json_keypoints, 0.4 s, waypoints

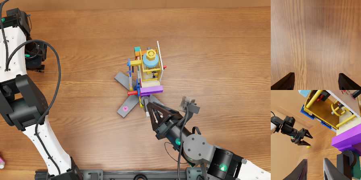R 201 -21 267, 79 59 -16, 24 -54 -81, 22. L 421 383 113, 0 1 -100, 100 0 0, 55. Camera 21 36 913, 34 -1 -94, -2 -100 0
{"right": {"points": [105.9, -92.0, 286.0, 195.5, -9.6, 283.9, 205.7, -31.9, 250.4]}, "left": {"points": [420.6, 382.3, 233.3, 458.3, 383.2, 113.4, 383.1, 383.3, 113.3]}}

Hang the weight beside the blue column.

{"right": {"points": [106.3, -91.5, 285.6, 196.1, -9.4, 283.4, 206.2, -31.6, 250.2]}, "left": {"points": [440.2, 414.2, 214.0, 478.2, 451.5, 100.0, 402.6, 451.5, 99.8]}}
